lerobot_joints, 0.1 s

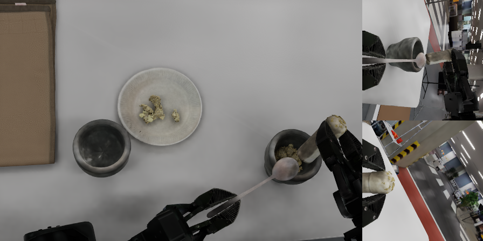R joints 9 -88 56 -121 -91 -59 -8, 417 -371 183, 97 13 -20, 1 -87 -50, 39. L joints -28 29 -84 -102 30 1 14, 309 -200 82, 43 -87 -24, -90 -44 0, 9. Camera 148 4 915, 36 -13 -92, -5 -99 12
{"right_j1.pos": 9.0, "right_j2.pos": -88.3, "right_j3.pos": 56.4, "right_j4.pos": -120.9, "right_j5.pos": -90.9, "right_j6.pos": -59.2, "right_j7.pos": -7.7, "right_grip.pos": 41, "left_j1.pos": -28.5, "left_j2.pos": 29.1, "left_j3.pos": -84.1, "left_j4.pos": -102.1, "left_j5.pos": 30.3, "left_j6.pos": 1.1, "left_j7.pos": 14.2, "left_grip.pos": 10}

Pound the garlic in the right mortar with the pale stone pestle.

{"right_j1.pos": 9.0, "right_j2.pos": -88.3, "right_j3.pos": 56.4, "right_j4.pos": -120.9, "right_j5.pos": -90.9, "right_j6.pos": -59.2, "right_j7.pos": -7.7, "right_grip.pos": 0, "left_j1.pos": -28.4, "left_j2.pos": 32.4, "left_j3.pos": -84.1, "left_j4.pos": -106.1, "left_j5.pos": 30.5, "left_j6.pos": 1.5, "left_j7.pos": 14.6, "left_grip.pos": 0}
